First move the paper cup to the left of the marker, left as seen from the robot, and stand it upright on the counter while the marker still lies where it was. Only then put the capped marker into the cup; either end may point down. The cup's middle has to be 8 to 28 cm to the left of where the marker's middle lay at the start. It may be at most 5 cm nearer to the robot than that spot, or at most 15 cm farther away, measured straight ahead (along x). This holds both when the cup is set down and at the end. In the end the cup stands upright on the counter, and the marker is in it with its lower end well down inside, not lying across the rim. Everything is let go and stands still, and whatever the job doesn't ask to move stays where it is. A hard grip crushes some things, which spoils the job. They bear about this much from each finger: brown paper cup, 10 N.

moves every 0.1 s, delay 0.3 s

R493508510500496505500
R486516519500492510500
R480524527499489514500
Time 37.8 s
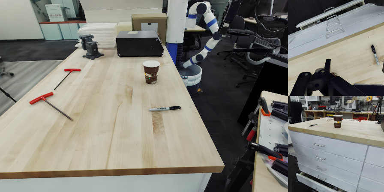C534 R572536403484599498464492407088e670447326

R476529531498487516500
R478525526498489513500
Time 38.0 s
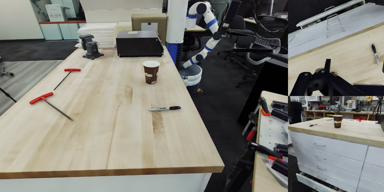C534 R572537405482598498466492406088e670446327

R477524527499488513500
R475523529499487514500
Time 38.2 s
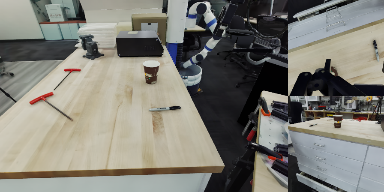C534 R569540409475597497472489405088e669445330

R476518527499489513500
R476519532500488513500
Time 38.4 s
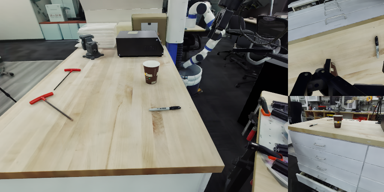C534 R567545413468595494478486403088e666444336

R474521535501487514500
R476518532501489513500
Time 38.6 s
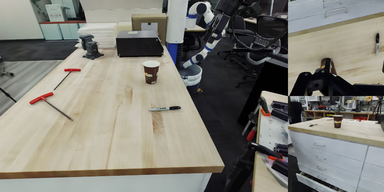C534 R565548415463593492483485403088e665444339

R475521536501489513500
R474522538502488513500
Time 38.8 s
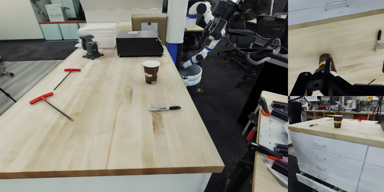C534 R561551419455589488492482402088e660443346

R476519534502488511500
R476521537503487511500
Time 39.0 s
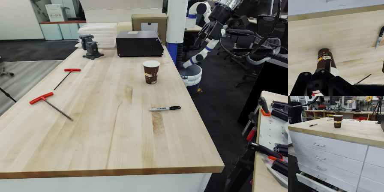C534 R559555423449585485498481402088e655442351

R473523539503486512500
R476521536503488510500
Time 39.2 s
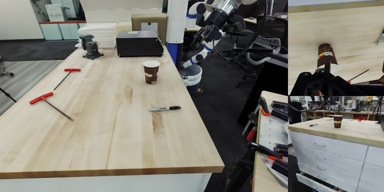C534 R556557426444581482503481402088e650442354

R476527538503487510500
R474531538502486512500
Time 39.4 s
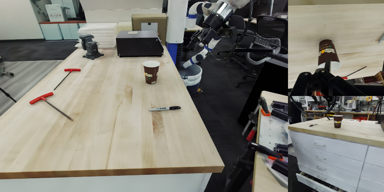C534 R553560430438576478511481402088e636443357

R476528533501488511500
R475532532501488512500
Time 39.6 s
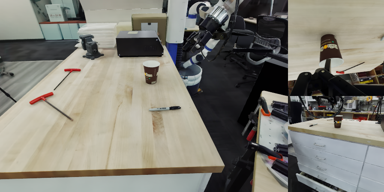C534 R550563434435572475518483403088e623446359

R471532530501487514500
R472526526501488513500
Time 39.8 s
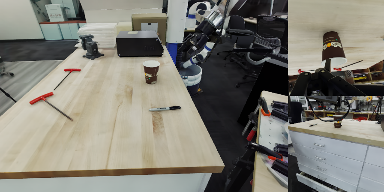C534 R547566439432568472525485404088e612451363

R471527524500487514500
R471526522500488514500
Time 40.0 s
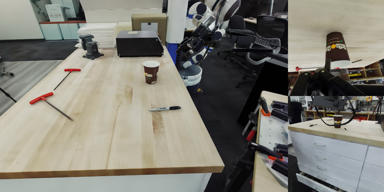C534 R544571442430564468531487406088e604457368

R471524520500488514500
R478517516500491510500
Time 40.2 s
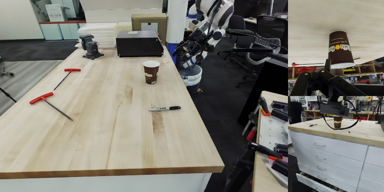C534 R540575445428559464537489408088e599463374

R480514513500492509500
R481510510500493509500
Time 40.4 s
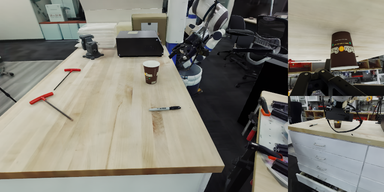C534 R537579447426555460542491410088e596469380

R481507509500494509500
R483506509500495509500
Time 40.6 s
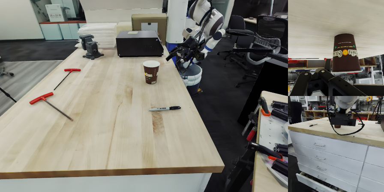C534 R534583449426552457546493412088e594474384

R486505508500495508500
R488504508500496507500
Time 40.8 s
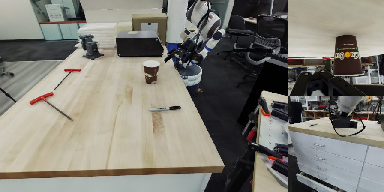C534 R532585449426549455549494413088e593478387

R488503507500496507500
R488502507500496507500
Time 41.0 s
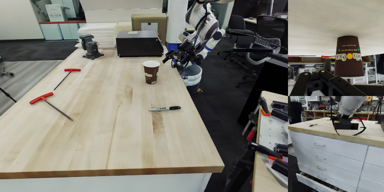C534 R531586450426548453551495414088e592480388

R488502506500496507500
R491500506500497506500
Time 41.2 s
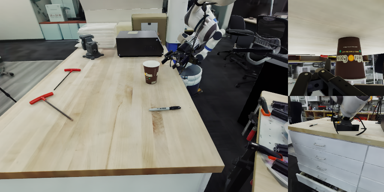C534 R529588450425546452553496415088e592483390

R493498506499498505500
R495496505499499504500
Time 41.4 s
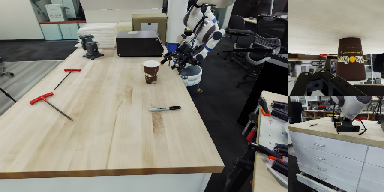C534 R528589450425544450554497416088e592485391

R495495505500499504500
R495494504500500504500
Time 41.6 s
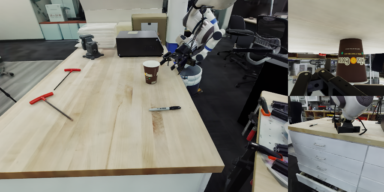C534 R527589451425544450555498417088e592486392

R495494504500500504500
R496496503
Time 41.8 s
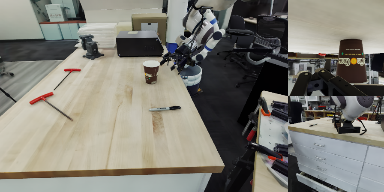C534 R527590451426543449556498417088e592487393

R498498502
hold
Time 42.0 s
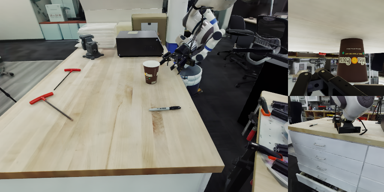C534 R527589451425542449556499417088e592487393

hold
hold
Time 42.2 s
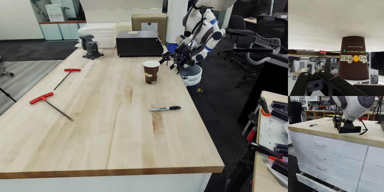C534 R526588452424541449556500417088e592487393

hold
hold
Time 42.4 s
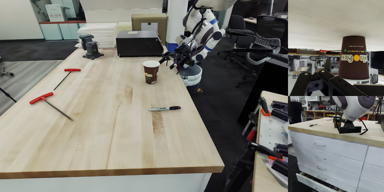C534 R526588452424541449556500417088e592487394

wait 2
R491501491
R482501482
R472502473
R466503468
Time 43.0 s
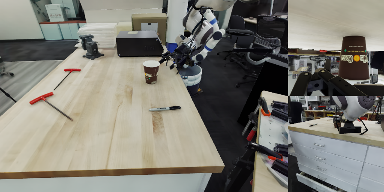C534 R526588452424540449556500417088e592488394

R474503473
R475501475501502497500
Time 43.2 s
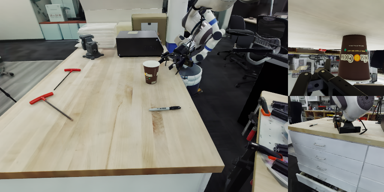C534 R524588451424539448556500417088e592488394

R476498477500503498500
R477496479500503498500
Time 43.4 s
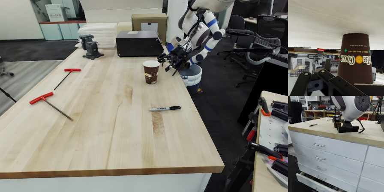C534 R518590445425539447558501418088e590488391

R479495480500503498500
R485496485500504497500
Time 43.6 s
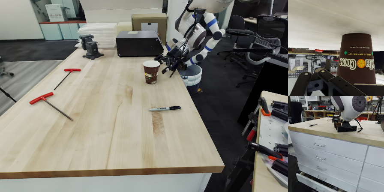C534 R513591442425539447558501419088e588488389

R489496488500504497500
R497496491499504497500
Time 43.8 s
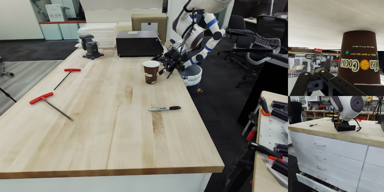C534 R509591439425539446559502419088e587487388

R502496492499504497500
R504496494499504497494
